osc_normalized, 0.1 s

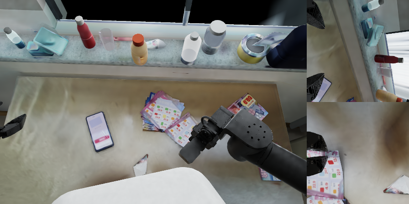R 314 -167 60, -7 7 -99, 67 74 0, 8. L 374 444 236, 74 -32 -59, -39 -92 1, 92. Camera 159 -12 895, 36 2 -93, 5 -100 0

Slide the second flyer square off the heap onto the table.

[-0.062, -0.078, -0.033, 0.000, 0.000, 0.000, 1.00, 0.000, 0.000, 0.000, 0.000, 0.000, 0.000, -1.00]
